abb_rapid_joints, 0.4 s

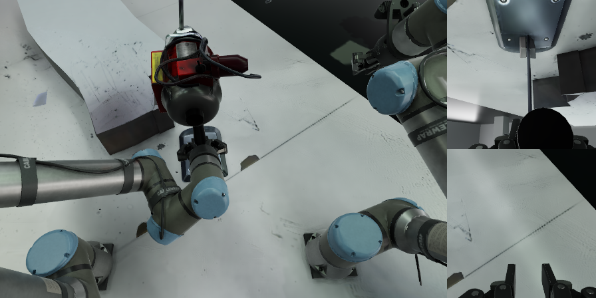R joints -72 -55 -111 -78 83 16, 380 -439 429, 49 1 -87, 0 -100 -2, 30. L joints -152 -90 -129 -21 143 125, 289 10 259, 83 12 -54, -14 99 0, 38. Camera -177 -43 925, 55 -2 -84, -5 -100 -1
T_ROB_R: MoveAbsJ [-72.3,-54.6,-110.5,-77.5,83.4,15.9], vmax, fine, tool0;
T_ROB_R: g_MoveTo 29.7;
T_ROB_L: MoveAbsJ [-151.8,-89.7,-129.4,-21.0,142.7,125.4], vmax, fine, tool0;
T_ROB_L: g_MoveTo 37.6;

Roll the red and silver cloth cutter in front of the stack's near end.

T_ROB_R: g_MoveTo 29.2;
T_ROB_L: MoveAbsJ [-151.9,-87.0,-132.5,-19.4,142.5,126.8], vmax, fine, tool0;
T_ROB_L: g_MoveTo 28.2;
